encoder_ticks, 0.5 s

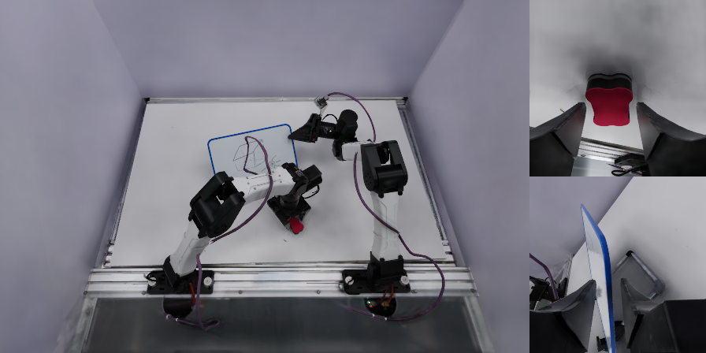R joints 9 136 84 57 -70 53, 482 -58 127, 19 98 3, 64 -10 -76, 28. L joints -57 124 94 -61 0 -91, 195 -55 21, -1 1 -100, 56 -83 -2, 55. Camera -159 42 959, 49 0 -87, 0 -100 0
2145,3595,2999,2702,1249,2657,28,1402,3455,3118,1352,2048,1011,55

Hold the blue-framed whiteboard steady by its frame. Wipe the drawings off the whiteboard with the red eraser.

2145,3595,2999,2701,1249,2657,0,1403,3454,3124,1345,2046,1014,0
